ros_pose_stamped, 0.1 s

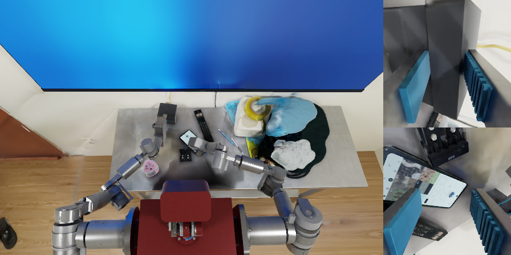R 444 -45 108, 38 37 -85, 19 86 47, 45. L 627 121 76, 90 -13 -42, 42 -6 91, 29. Camera -36 -6 1311, 44 -2 -90, -2 -100 1
right_pose: {position: {x: 0.4441, y: -0.0451, z: 0.1077}, orientation: {x: 0.141, y: 0.950, z: 0.220, w: 0.170}}
right_gripper: {position: 0.0445}
left_pose: {position: {x: 0.6268, y: 0.1209, z: 0.0758}, orientation: {x: 0.637, y: 0.554, z: 0.351, w: 0.405}}
left_gripper: {position: 0.0290}

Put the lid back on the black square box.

right_gripper: {position: 0.0448}
left_pose: {position: {x: 0.6240, y: 0.1230, z: 0.0637}, orientation: {x: 0.638, y: 0.561, z: 0.345, w: 0.399}}
left_gripper: {position: 0.0243}
